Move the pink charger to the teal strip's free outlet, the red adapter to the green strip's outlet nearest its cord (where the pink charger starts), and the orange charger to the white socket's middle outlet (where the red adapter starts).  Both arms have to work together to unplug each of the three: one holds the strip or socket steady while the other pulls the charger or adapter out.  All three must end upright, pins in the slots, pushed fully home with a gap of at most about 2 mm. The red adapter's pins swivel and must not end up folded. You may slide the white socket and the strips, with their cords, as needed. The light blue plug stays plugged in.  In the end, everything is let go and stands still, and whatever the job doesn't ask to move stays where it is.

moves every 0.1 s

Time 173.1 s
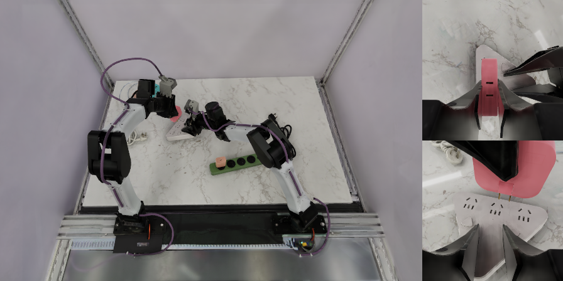C560 R459723399408527527529505596031 L455707408550567555583481447017

R501486505502501501500
R500483506503501501500 L502499499
R499481506503501501500 L503499499
R500482506503501501500 L502500499
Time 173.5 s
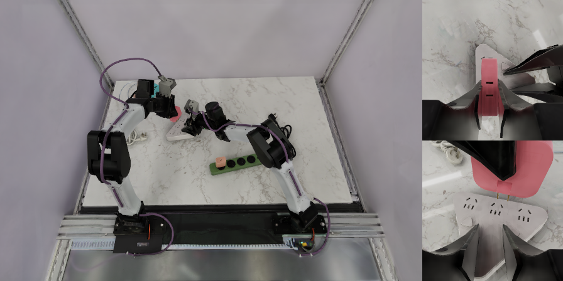C560 R459723399408527527529505596031 L455707408551567554582480447017

R500482506503501501500 L501500500
R500482506503501501500
R500482506503501501500
R500482506503501501500
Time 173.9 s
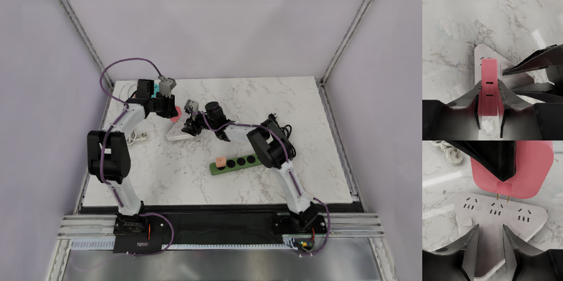C560 R459723399408528527529505596031 L455707408551567554582480447017

R500482506503501501500
R500482505503501502500
R500484505503501502500
R500484505503501502500
